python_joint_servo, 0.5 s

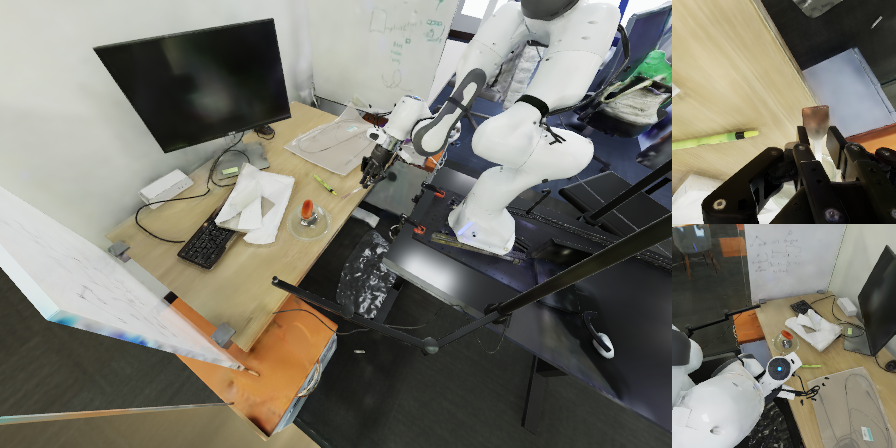R joints -82 40 56 -157 -55 176 -39, 406 52 87, 20 43 -88, -87 49 4, 24. Camera 119 695 801, 31 -48 -82, -83 -55 0
arm.servo_j([-1.428, 0.691, 0.980, -2.734, -0.954, 3.068, -0.674])
arm.gripper.move(0.024)

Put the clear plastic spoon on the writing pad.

arm.servo_j([-1.874, 0.725, 1.035, -2.702, -0.888, 2.994, -0.815])
arm.gripper.move(0.000)
